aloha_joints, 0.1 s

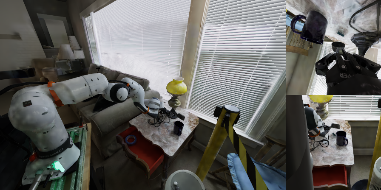R joints 23 84 -13 -51 -98 152 119, 855 172 110, 84 -30 -45, 23 95 -21, 20. Camera 254 -460 744, 35 82 -45, 92 -39 0
[0.396, 1.469, -0.228, -0.883, -1.718, 2.647, 2.077, 0.23]

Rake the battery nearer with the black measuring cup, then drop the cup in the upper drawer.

[0.399, 1.471, -0.225, -0.882, -1.717, 2.642, 2.076, 0.00]
